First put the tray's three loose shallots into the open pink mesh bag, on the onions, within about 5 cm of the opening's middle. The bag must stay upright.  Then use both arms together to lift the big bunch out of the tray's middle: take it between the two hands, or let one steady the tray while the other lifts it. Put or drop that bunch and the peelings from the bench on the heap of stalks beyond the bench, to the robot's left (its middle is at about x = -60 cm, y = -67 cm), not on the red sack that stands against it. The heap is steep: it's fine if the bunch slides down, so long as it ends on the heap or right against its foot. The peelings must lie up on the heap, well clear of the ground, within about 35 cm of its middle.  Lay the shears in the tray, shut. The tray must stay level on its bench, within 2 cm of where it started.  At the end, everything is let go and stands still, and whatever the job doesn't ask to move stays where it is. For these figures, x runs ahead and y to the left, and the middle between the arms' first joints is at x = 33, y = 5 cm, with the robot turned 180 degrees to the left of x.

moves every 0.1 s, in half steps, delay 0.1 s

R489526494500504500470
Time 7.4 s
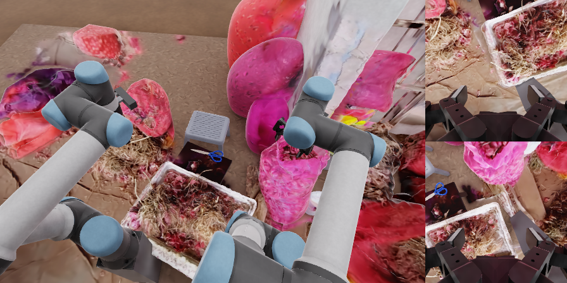C555 R572683372500600502570502428085 L420684382499600502570502428085

R478552489500510500470
R464588480500516500471
R457606476498520499486
R450622472497522501500
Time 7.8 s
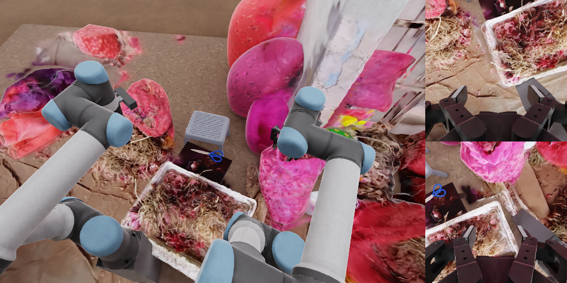C555 R567697370500600503563502423055 L420684382499600502570502428085

R448626471497524501500
R448628471497524501500
R447630470498524499500
R447630470498522499500
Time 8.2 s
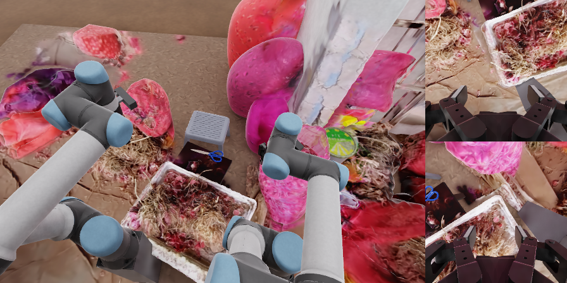C555 R559716366500600502552502415055 L420684382499600502570502428085

R447632468498522499500
R447632468497522501500
R447632468497524501500
R449632469497524501500
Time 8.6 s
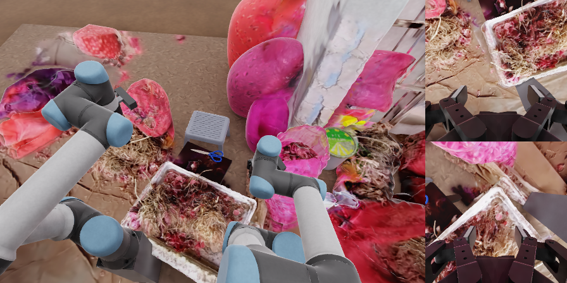C555 R549740361500600502539502408055 L420684382499600502570502428085

R450632467496524501500
R457634470496522501500
R462636473496520501500
R475628479497512501500
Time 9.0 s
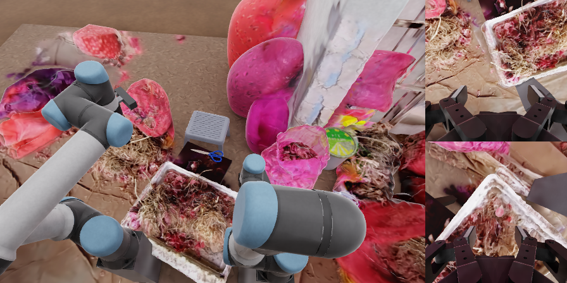C555 R541764357500600501525501403055 L420684382499600502570502428085

R481616481
R490588486
R494568487
R497534491
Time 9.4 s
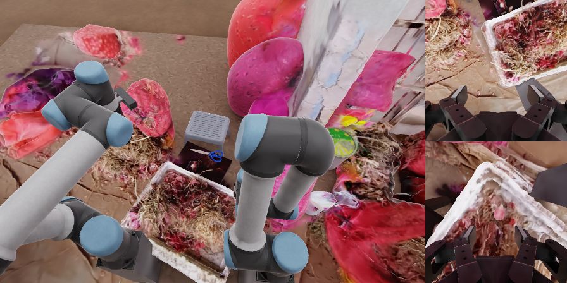C555 R538783356500600501521501402055 L420684382499600502570502428085

R499516491
R497502495
R499502496
R499500496
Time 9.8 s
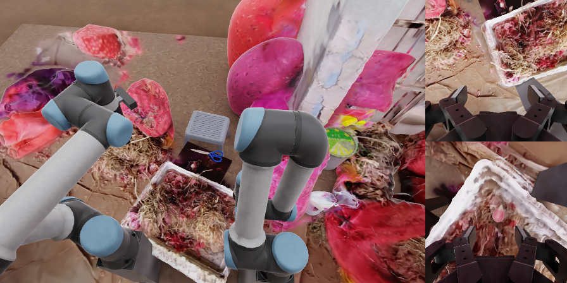C555 R538786355500600501521501402055 L420684382499600502570502428085

R500500494
R499500496
hold
hold
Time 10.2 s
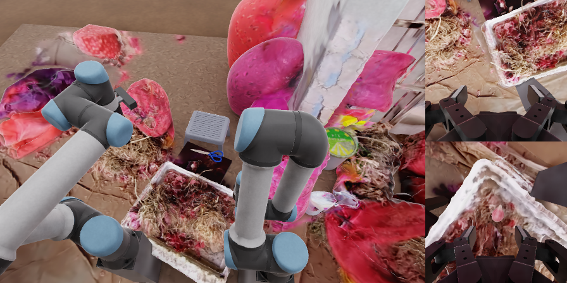C555 R538786355500600500521500402055 L420684382499600502570502428085

hold
R499528497
R501556496
R500580494
R501582496
R501572496
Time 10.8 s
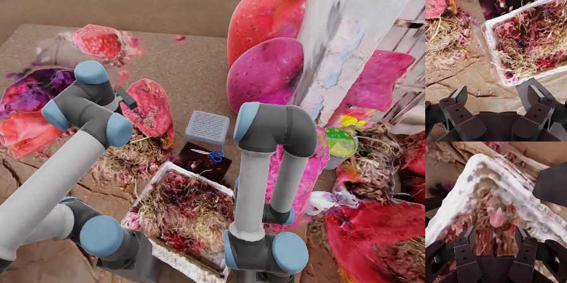C555 R538796354500600500521500402055 L420684382499600502570502428085

R501562498
R500540500
R500528500
R502518501
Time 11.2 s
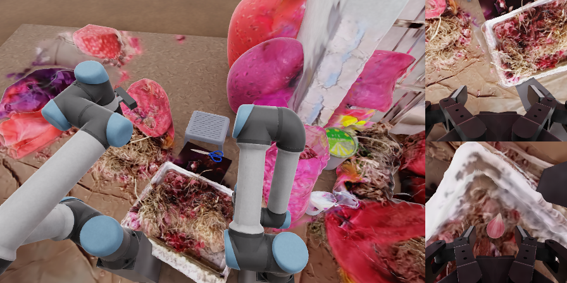C555 R538806354500600500521500402055 L420684382499600502570502428085

R501520503
R501514503
R499506502
hold
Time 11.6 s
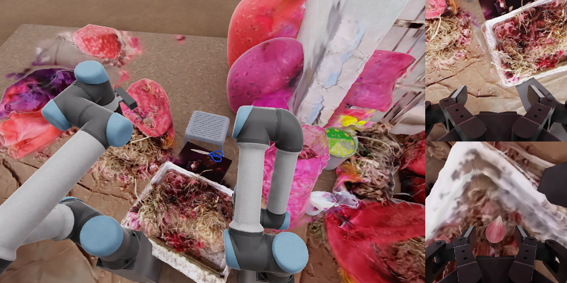C555 R538809354500600500521500402055 L420684382499600502570502428085

hold
hold
R499500502501500498460
R499500502501500498460
R499500502500500500460
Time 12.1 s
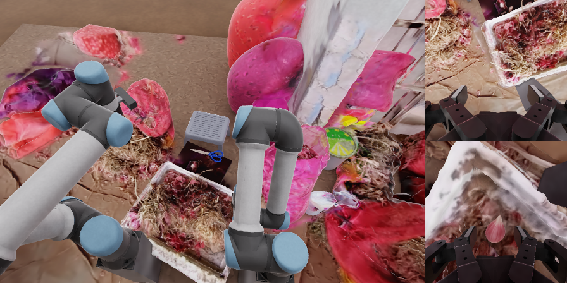C555 R538809353500600500521500402047 L420684382499600502570502428085

R501500503500500500460
R501500503500500500475
R502498501501500498476
R500498500500500500476
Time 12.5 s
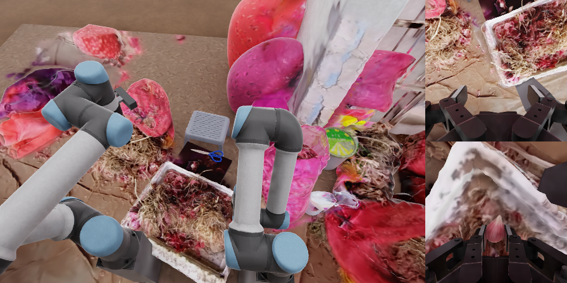C555 R538809354500600500521500402024 L420684382499600502570502428085

R500500500500500500476
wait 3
R500468500
R500436500
R504392508
R507372511
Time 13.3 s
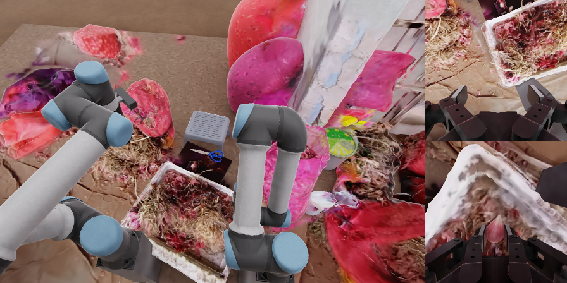C555 R538802354500600500521500402024 L420684382499600502570502428085

R520356536500494500490
R530358556502486501490
R548372587502478501490
R554388599502476501490
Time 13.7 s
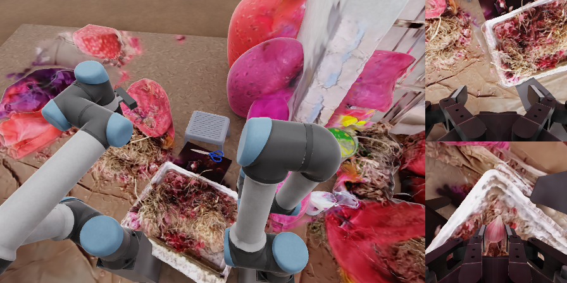C555 R542777361500600499527499404024 L420684382499600502570502428085

R561398610500474500490
R561400612500474500490
R567402612500474500490
R570402610502474501490
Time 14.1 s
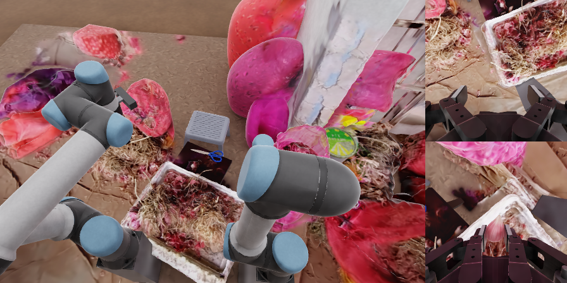C555 R552758380500600499542499409024 L420684382499600502570502428085

R584412605502474501490
R596420602502472501490
R616438590500482500490
R627448581500490500490
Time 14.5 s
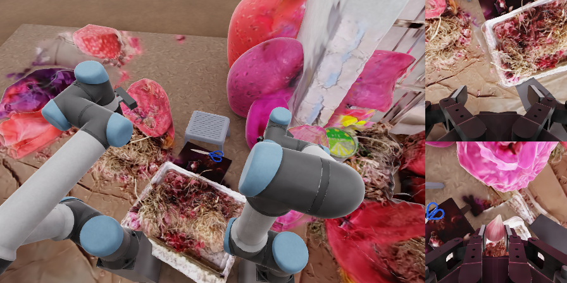C555 R568742400500600500557500418024 L420684382499600502570502428085

R643470565
R650482556
R654496543
R655500541
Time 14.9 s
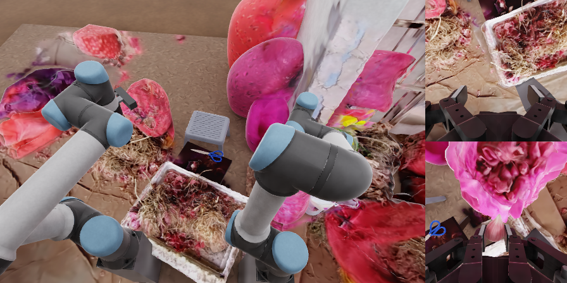C555 R594736412500600500559500419024 L420684382499600502570502428085

R652514536
R646526536
R610560525
R574586517
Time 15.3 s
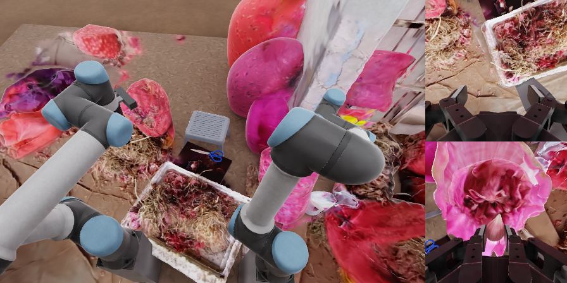C555 R624739419500600500559500419024 L420684382499600502570502428085

R534612507
R514618502
R503618499
R501614498
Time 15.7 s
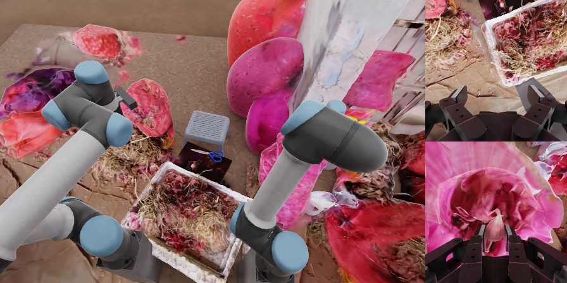C555 R628757420500600500559500419024 L420684382499600502570502428085

R499590497
R499570497
R499548497
R497544495
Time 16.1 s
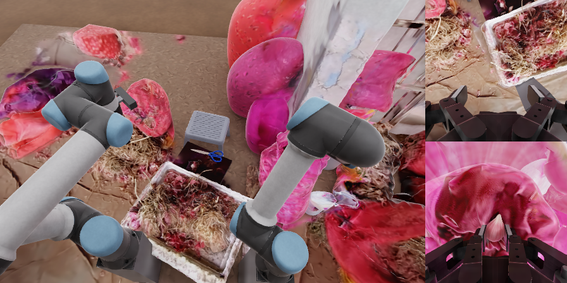C555 R629772421500600500559500419024 L420684382499600502570502428085

R497526495
R497516495
R499506497
R499506497
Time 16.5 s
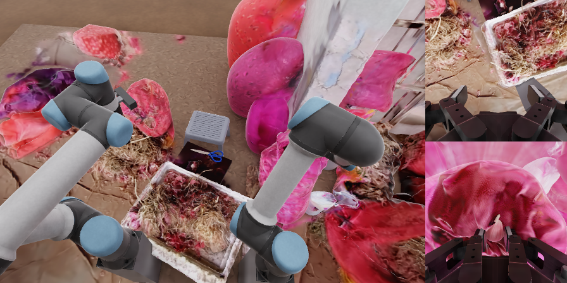C555 R628775420500600500559500419024 L420684382499600502570502428085

R499506497
R499506497
hold
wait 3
R500500500500500500532
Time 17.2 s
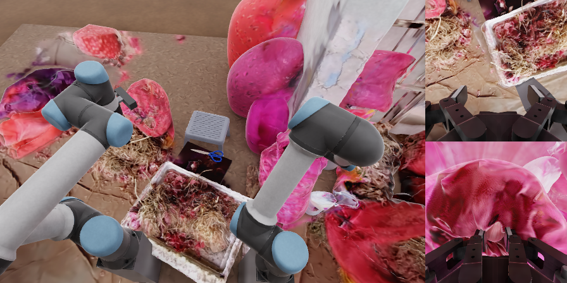C555 R628776420500600500559500419024 L420684382499600502570502428085

R500498500500500500532
R500498500500500500532
R500498500500500500524
R500478500500500500512
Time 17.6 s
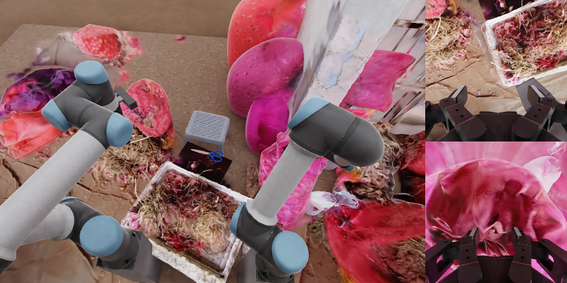C555 R628776420500600500559500419049 L420684382499600502570502428085

R500458500
R502420501
R503396503
R501364503
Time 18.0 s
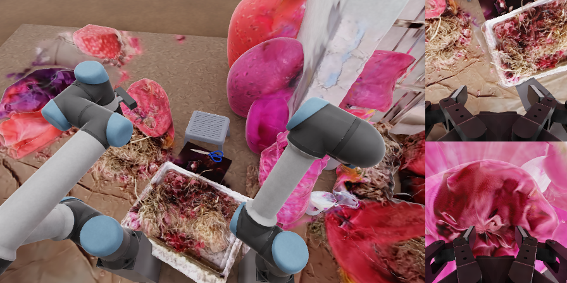C555 R628768419499600499559500419056 L420684382499600502570502428085

R499348504
R462354494501496498500
R425372486500494500500
R378424474500490500500
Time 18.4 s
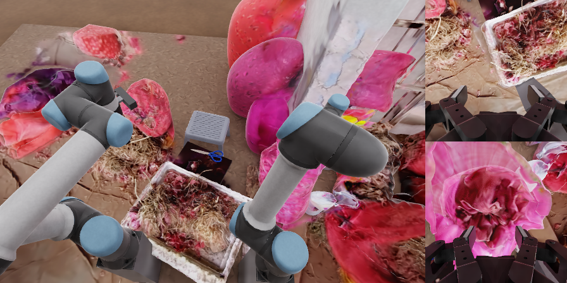C555 R624743418499600499560500420056 L420684382499600502570502428085

R359462469499488502500
R343492465499486502500
R343492467499486502500
R342498468497488501500
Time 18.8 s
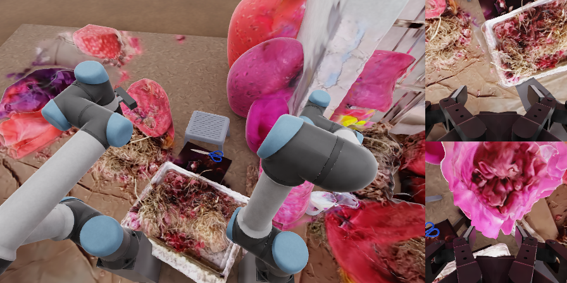C555 R599737412498600498566500425056 L420684382499600502570502428085

R343502471497486501500
R342512475497486501500
R342518477499486502500
R343526485499488502500
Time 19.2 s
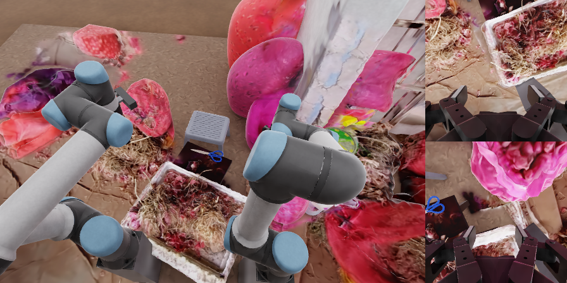C555 R570739407497600495572499430056 L420684382499600502570502428085

R344530488499488502500
R344540494499486502500
R346546497497486501500
R347552499497486501500
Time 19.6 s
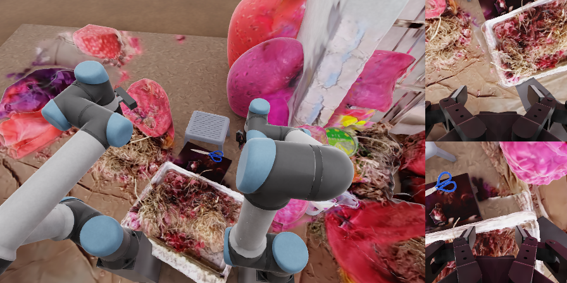C555 R542745405496600494577499436056 L420684382499600502570502428085

R348552502497488501500
R348552502499488504500
R348552504499486504500
R346552503497486501500
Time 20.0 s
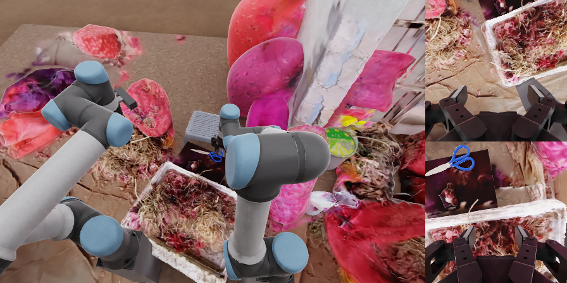C555 R511756405495600492583499444056 L420684382499600502570502428085

R346552503497486501500
R346552501497488501500
R348554502499488504500
R355568502497486503500
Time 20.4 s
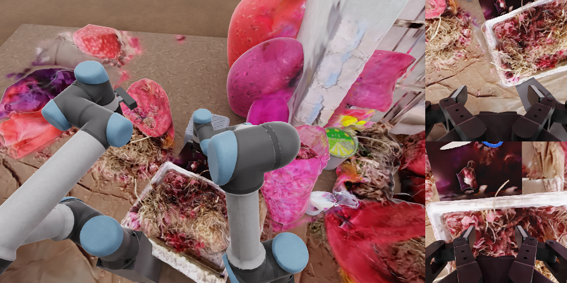C555 R487765405495599490586499450056 L420684382499600502570502428085

R363580502497486503500
R397596501497490501500
R427602500
R463588499
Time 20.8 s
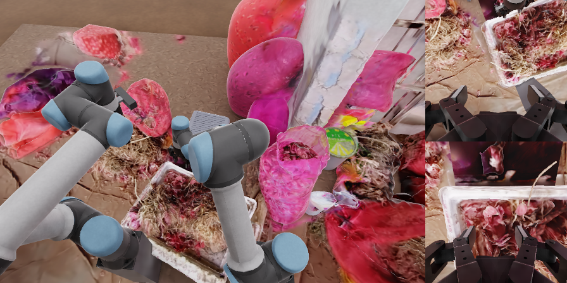C555 R465780406495599488590499456056 L420684382499600502570502428085

R479568500
R492534499
R494514500
R494498500
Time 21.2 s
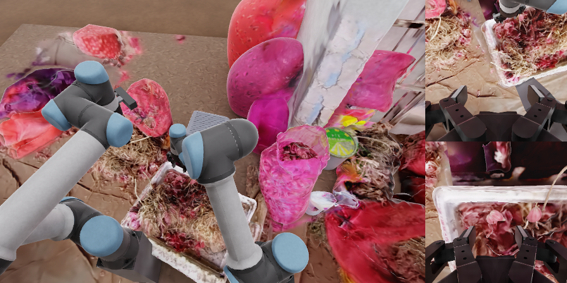C555 R462792406495599488590499456056 L420684382499600502570502428085

R494498500
R496498501
hold
hold
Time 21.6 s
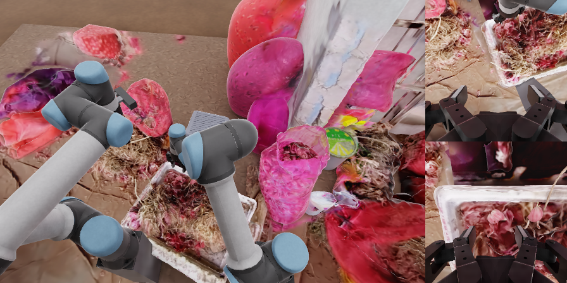C555 R461791406495599488590500456056 L420684382499600502570502428085

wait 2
R497528495
R494556492
R491580489502498501500
R491582489
R493574489
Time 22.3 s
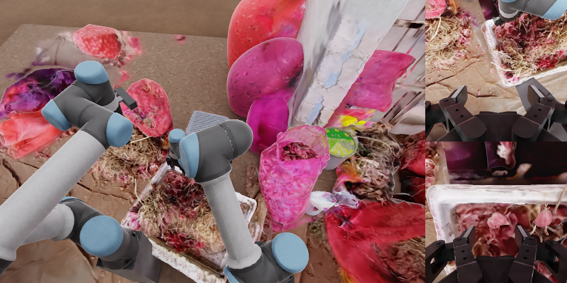C555 R460801404495599489590500457056 L420684382499600502570502428085

R496564492
R497544495
R499530497
R499520497
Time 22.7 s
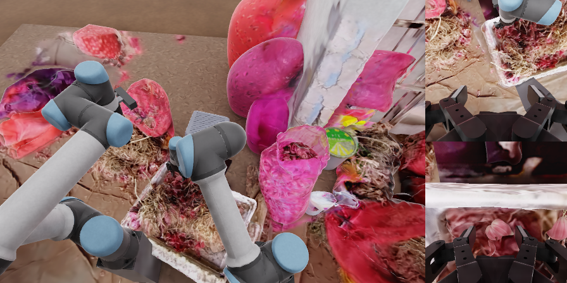C555 R459812403495599489590500457056 L420684382499600502570502428085

R499518497
R499512497
R500506500
hold
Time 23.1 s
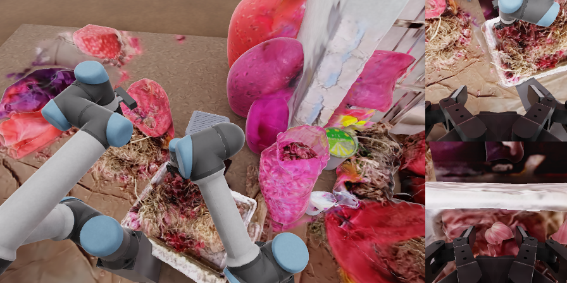C555 R459815402495599489590500457056 L420684382499600502570502428085

hold
hold
hold
R500500500500500500460
R500500500500500500460
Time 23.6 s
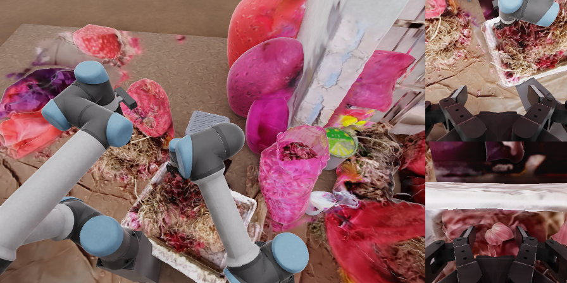C555 R459815402495599489590500457055 L420684382499600502570502428085

R500498500500500500460
R500498500500500500460
R500498500500500500464
R500498500500500500464
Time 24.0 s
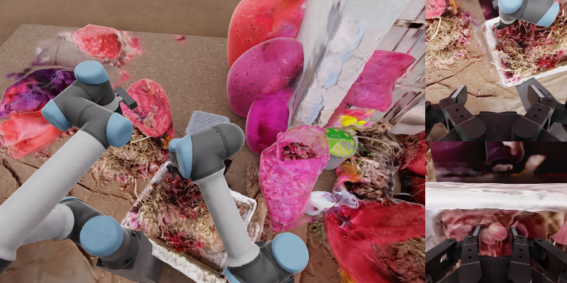C555 R459815402495599489590500457036 L420684382499600502570502428085

R500498500500500500464
hold
R503468505
R504438508
R513394512
R521374513
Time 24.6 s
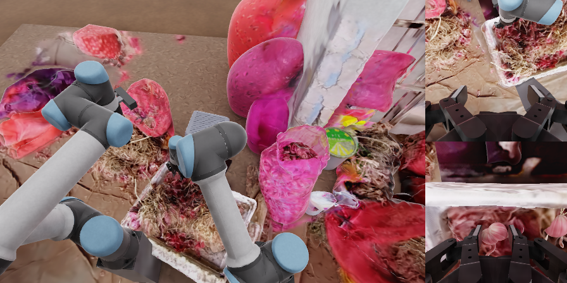C555 R459808403495599489590500457036 L420684382499600502570502428085

R554364515502492501490
R580370513504484499490
R615390509504474499490
R629408503506470500490
